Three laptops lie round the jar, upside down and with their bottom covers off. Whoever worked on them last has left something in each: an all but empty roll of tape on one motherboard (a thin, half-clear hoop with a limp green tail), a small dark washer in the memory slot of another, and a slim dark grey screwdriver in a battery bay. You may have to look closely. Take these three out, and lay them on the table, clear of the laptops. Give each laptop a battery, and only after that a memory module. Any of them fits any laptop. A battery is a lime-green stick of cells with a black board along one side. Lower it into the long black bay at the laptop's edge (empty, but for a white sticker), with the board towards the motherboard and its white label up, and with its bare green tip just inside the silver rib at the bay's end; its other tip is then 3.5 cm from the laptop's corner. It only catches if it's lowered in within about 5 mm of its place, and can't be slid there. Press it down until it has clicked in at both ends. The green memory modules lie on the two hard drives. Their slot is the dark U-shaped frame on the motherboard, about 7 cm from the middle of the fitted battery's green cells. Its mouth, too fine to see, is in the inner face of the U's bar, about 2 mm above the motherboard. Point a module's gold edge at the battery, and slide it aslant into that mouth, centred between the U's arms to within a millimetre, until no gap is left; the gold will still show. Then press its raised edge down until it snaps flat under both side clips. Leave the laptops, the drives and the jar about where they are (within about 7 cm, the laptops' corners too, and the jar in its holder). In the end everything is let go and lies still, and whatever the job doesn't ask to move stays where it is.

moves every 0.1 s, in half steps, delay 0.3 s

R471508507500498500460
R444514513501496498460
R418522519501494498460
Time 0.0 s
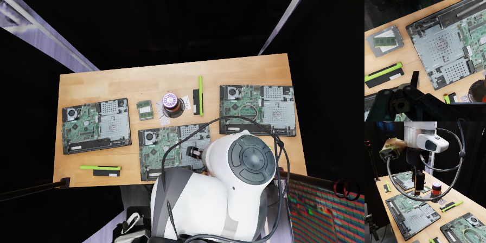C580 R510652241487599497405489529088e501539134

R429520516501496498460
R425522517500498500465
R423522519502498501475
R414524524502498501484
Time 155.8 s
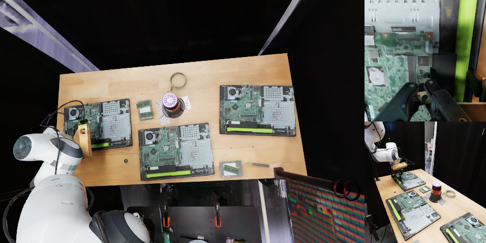C580 R371709256497600507512507401046e455581194

R500498500
R500498500500498497514
R500498500500498497510
R500498500500498497510
R497496500
R494494500
R494494500
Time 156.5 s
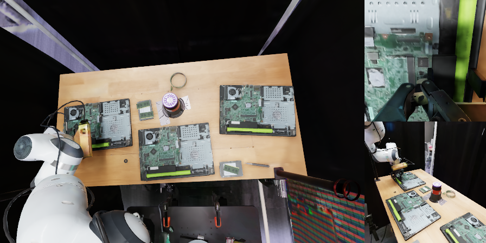C580 R371709256498600507512507401055e455581194

R494494500
R493494502
R492494501
R492496501
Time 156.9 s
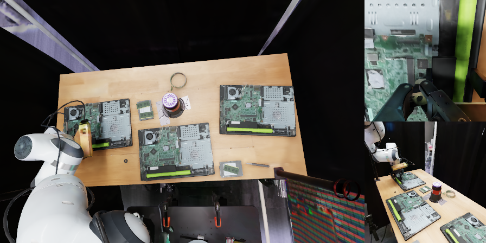C580 R372710256498600507513507401056e455581194

R494498500
hold
hold
hold
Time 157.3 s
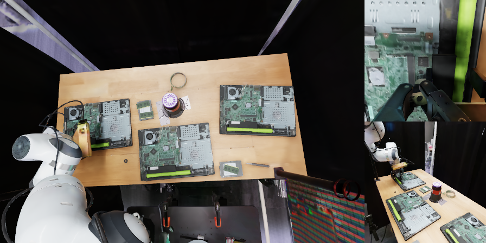C580 R371709256499600507513507401056e455581194

hold
R503460503499498502500
R505416504
R520400514498488499524
R531400519497478500524
R552432528496466499521
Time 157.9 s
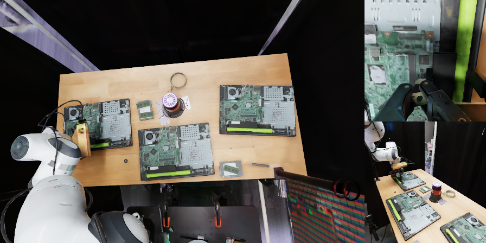C580 R371707257499600507514507401056e456580194

R568468534493456499512
R578494538493450499500
R580506539493448499500
R577506539493446499500
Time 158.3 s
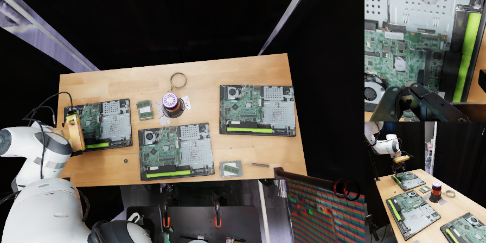C580 R374693262500600509526508404077e460575193

R571502540494444500500
R568500540496444499500
R569500543496444499500
R569502543496444499500
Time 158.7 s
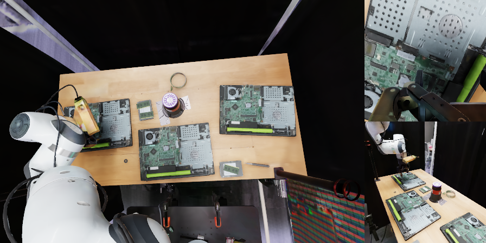C580 R386694271500600506550505413079e467574196

R569504546496442499500
R568504547497442500500
R565506550497442500500
R562508553496444502500
